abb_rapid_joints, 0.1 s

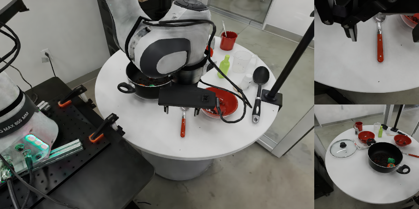R joints -49 24 12 -144 -23 166 -52, 376 -248 143, -1 -1 -100, 58 -81 0, 88. Camera 65 -463 625, 45 47 -76, 69 -72 -4
MoveAbsJ [-49.3,23.7,12.0,-143.5,-22.6,166.0,-51.5], vmax, fine, tool0;
g_MoveTo 88.0;

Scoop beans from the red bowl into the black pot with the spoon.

MoveAbsJ [-49.7,23.4,12.3,-143.5,-22.5,165.4,-51.8], vmax, fine, tool0;
